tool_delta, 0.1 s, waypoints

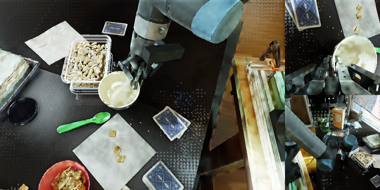R -16 472 284, -21 93 -30, -86 -32 -40, 8. Camera 553, 0 89 46, 100 0 0

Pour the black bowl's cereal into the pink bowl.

R498494506500500500499
